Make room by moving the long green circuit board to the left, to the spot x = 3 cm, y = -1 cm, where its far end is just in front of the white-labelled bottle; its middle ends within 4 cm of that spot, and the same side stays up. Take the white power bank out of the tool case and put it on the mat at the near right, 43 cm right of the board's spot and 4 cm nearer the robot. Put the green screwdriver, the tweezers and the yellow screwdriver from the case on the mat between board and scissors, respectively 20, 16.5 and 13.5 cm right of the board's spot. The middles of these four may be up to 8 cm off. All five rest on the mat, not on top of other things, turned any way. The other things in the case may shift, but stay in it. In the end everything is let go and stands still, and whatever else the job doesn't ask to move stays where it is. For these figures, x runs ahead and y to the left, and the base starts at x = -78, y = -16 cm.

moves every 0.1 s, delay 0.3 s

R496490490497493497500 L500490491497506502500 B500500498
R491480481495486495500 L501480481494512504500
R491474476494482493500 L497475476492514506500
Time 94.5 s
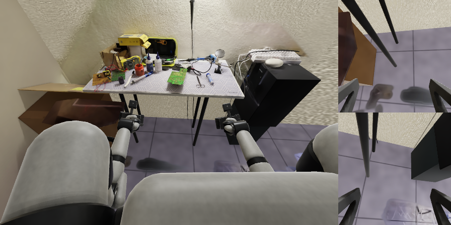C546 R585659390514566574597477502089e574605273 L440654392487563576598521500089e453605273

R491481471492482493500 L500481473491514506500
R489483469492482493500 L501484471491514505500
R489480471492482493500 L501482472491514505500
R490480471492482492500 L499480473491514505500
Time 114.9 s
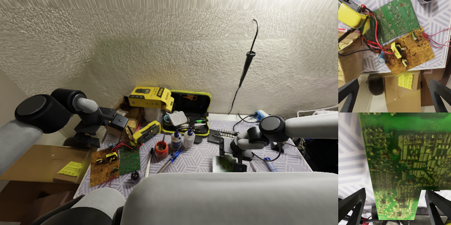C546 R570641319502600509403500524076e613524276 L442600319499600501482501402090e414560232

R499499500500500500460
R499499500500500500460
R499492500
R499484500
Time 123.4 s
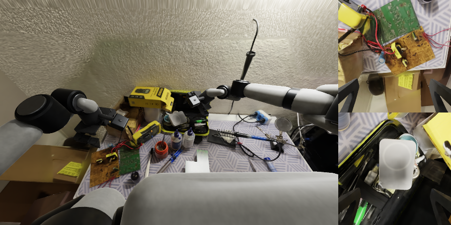C546 R526619371442581506452460578089e599546297 L442600319499600501482501402090e414560232

hold
R500498501
hold
hold
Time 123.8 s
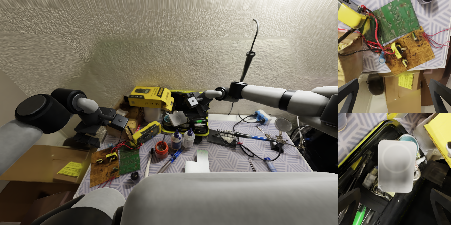C546 R525621371441580506453459578089e598547298 L442600319499600501482501402090e414560232

R492511503500501500500
R484524506499503500500
R478530503498503500500
R477528500
R481522500
R484519501
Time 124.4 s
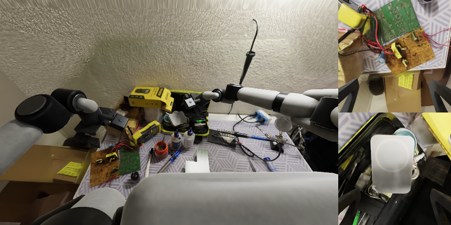C546 R522626374442581509456459580089e595551299 L442600319499600501482501402090e414560232

R487512501
R489509500
R493504499500500501460
R496501499500500500460
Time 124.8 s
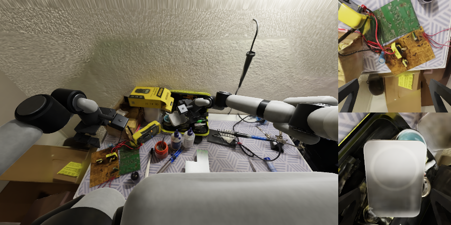C546 R516635374442581509456461581089e588557302 L442600319499600501482501402090e414560232

R499499499500500500460
R498498499500499500460
R499499500500500500460
R499499499500499500460
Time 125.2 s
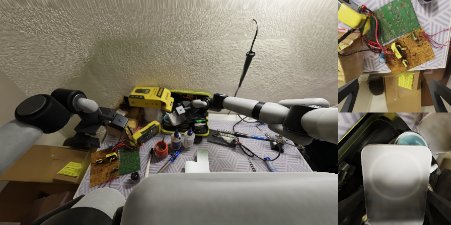C546 R514637374442581509457460581073e586559302 L442600319500600501482501402090e414560232

R501493498
R503489497
R506484497
R512480500
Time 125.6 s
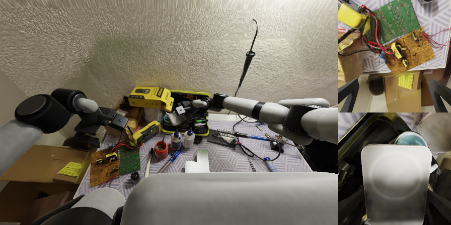C546 R514637374442581509457460581073e587559302 L442600319500600501482501402090e414560232

R516475499
R517472497
R512481499
R507492501
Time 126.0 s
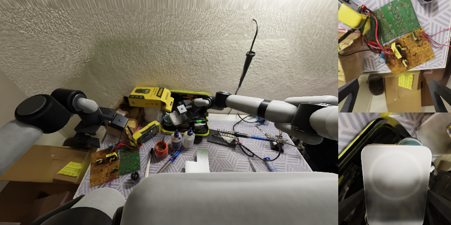C546 R516632372441581508456460580073e590556301 L442600319500600501482501402090e414560232

R502498500
hold
hold
hold
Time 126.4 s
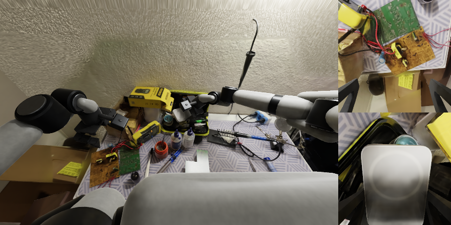C546 R520627372442581509456460580073e594551300 L442600319500600501482501402090e414560232

hold
hold
hold
hold
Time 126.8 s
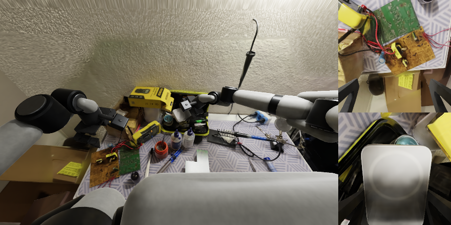C546 R520627372442581509456460581073e594551300 L442600319500600501482501402090e414560232

hold
R514481495499500498490
R528464491498500496490
R542454490499500494490
R548456492500501493490
R542470485499501494490
R535482482499500495490
R532486481499500496490
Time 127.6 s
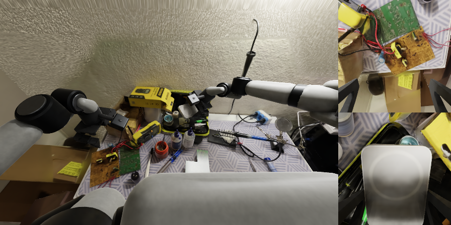C546 R527616368445583506454464581073e601542296 L442600319499600501482501402090e414560232

R520489489
R521491488500500498490
R524494481499499497490
R529492476498499496490
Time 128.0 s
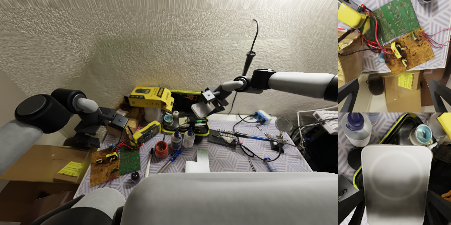C546 R543607361452588505452470582073e609530287 L442600319499600501482501402090e414560232

R523495487
R521496486500500498490
R522498480500499498490
R529499475499499497490
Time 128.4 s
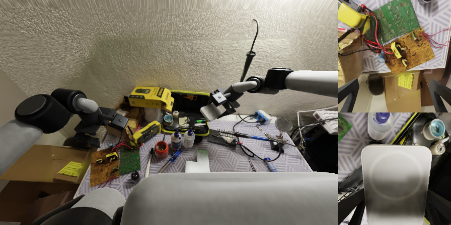C546 R551605355455589503451473582073e612525281 L442600319499600501482501402090e414560232

R523499486
R521498486500499497490
R522498481500498497490
R529498476500499497490
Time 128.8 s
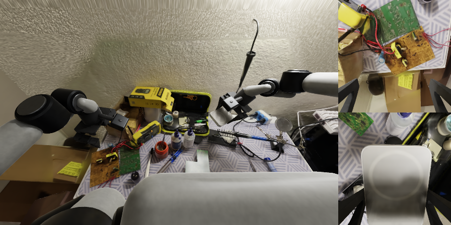C546 R560605348458591501450476583073e615521274 L442600319499600501482501402090e414560232

R524500485500501497490
R521499485500500497490
R521498482500498497490
R528498477500499497490
